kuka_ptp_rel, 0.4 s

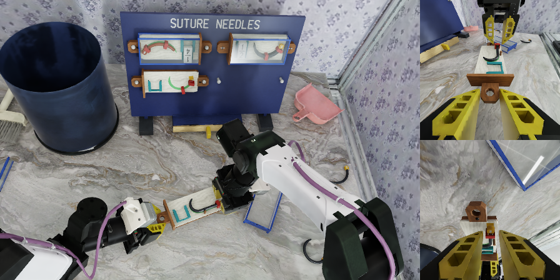R joints 26 103 76 -61 -14 95, 282 -122 77, -8 22 -97, -94 -35 0, 24. L joints -36 98 18 56 31 12, 244 31 54, 34 -87 -36, -93 -37 1, 28. Camera -1 2 841, 51 -11 -85, -4 -99 11

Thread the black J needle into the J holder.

R: PTP_REL {A1 -0.44, A2 -0.48, A3 1.45, A4 -2.67, A5 -0.11, A6 -0.23}
L: PTP_REL {A1 0.00, A2 0.09, A3 0.08, A4 0.08, A5 0.02, A6 0.00}
L: GRIP(14.1)
